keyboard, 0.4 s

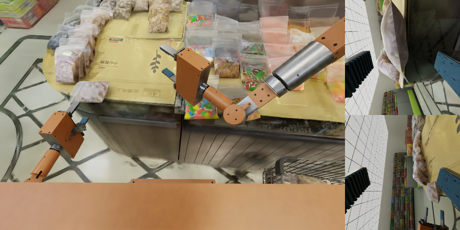R -22 366 441, -68 -1 73, 0 100 1, 88. L -369 552 356, 11 18 98, -2 98 -18, 80. Base. Camera 575, 0 85 53, 100 0 0

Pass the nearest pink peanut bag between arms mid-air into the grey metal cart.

R> x1 L> d4 r1 w21 x1
